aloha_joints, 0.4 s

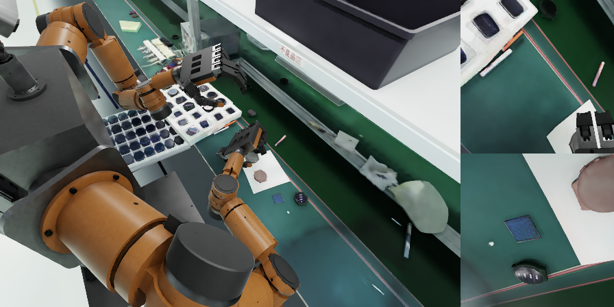R joints 128 -78 19 92 -36 -52 -142, 447 -146 60, 28 -43 -86, -95 -25 -19, 49, tips -93 -72 151, -111 -134 152, -77 -139 150, -38 -91 42, -19 -109 34. L joints -104 -102 -51 103 -93 27 -67, 409 -11 305, 36 -35 -87, 93 3 37, 76, tips -95 68 154, -122 148 154, -97 167 151, -37 90 42, -19 109 35. Camera 70 -559 823, 32 51 -80, 84 -54 0
[-1.816, -1.785, -0.891, 1.800, -1.630, 0.471, -1.174, 0.51, -0.095, 0.068, 0.154, -0.122, 0.148, 0.154, -0.097, 0.167, 0.151, -0.037, 0.090, 0.042, -0.019, 0.109, 0.035, 2.235, -1.360, 0.334, 1.607, -0.633, -0.912, -2.474, 0.33, -0.093, -0.072, 0.151, -0.111, -0.134, 0.152, -0.077, -0.139, 0.150, -0.038, -0.091, 0.042, -0.019, -0.109, 0.034]

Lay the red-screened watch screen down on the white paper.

[-1.816, -1.785, -0.891, 1.800, -1.630, 0.471, -1.174, 0.50, -0.095, 0.069, 0.153, -0.122, 0.149, 0.154, -0.098, 0.168, 0.151, -0.037, 0.091, 0.042, -0.019, 0.109, 0.035, 2.239, -1.358, 0.329, 1.606, -0.630, -0.911, -2.499, 0.31, -0.094, -0.071, 0.151, -0.111, -0.134, 0.152, -0.077, -0.139, 0.150, -0.038, -0.091, 0.042, -0.019, -0.109, 0.034]
